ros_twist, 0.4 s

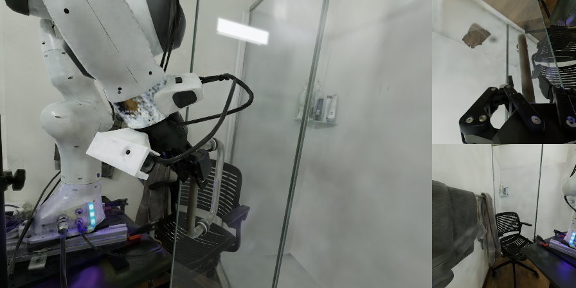R 79 -442 403, 63 5 -77, -8 100 0, 49. Camera -206 -752 545, 73 66 -15, 68 -73 11

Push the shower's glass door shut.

twist: {linear: {x: 0.001, y: 0.000, z: 0.001}, angular: {x: 0.00, y: 0.00, z: 0.00}}
gripper: {position: 0.050}
